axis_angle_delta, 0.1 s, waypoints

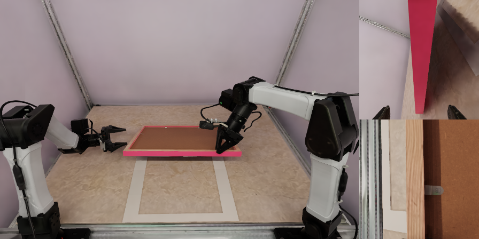R 244 -139 159, -40 47 -79, 89 -2 -46, 14. L 390 264 80, 27 -96 -12, -44 -1 -90, 60. Camera -174 3 649, 77 0 -64, 0 -100 -1

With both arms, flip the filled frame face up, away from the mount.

right position: 0.2 0.0 0.0; rotation: 0.64 -0.75 0.16 0.4; gripper: 0.0
left position: 0.0 -1.5 0.0; rotation: -0.39 0.02 -0.92 4.7; gripper: 6.0
